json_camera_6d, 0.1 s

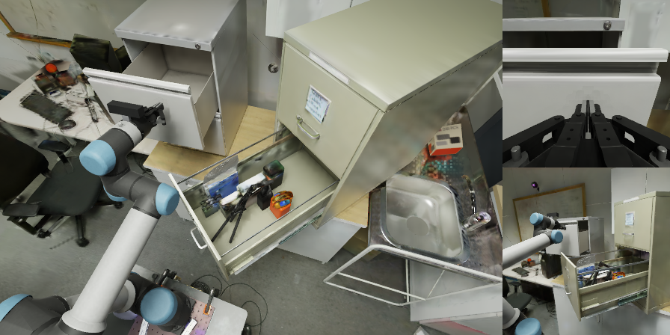R -302 -195 813, 24 -62 75, 97 20 -15, 1. Camera 1150, 0 -57 -82
{"arm": {"position": [-0.302, -0.195, 0.813], "rotation": [0.059, -0.759, -0.648, 0.969, 0.199, -0.145], "gripper": 0.001}}

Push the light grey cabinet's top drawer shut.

{"arm": {"position": [-0.303, -0.192, 0.816], "rotation": [0.057, -0.761, -0.646, 0.970, 0.195, -0.144], "gripper": 0.000}}
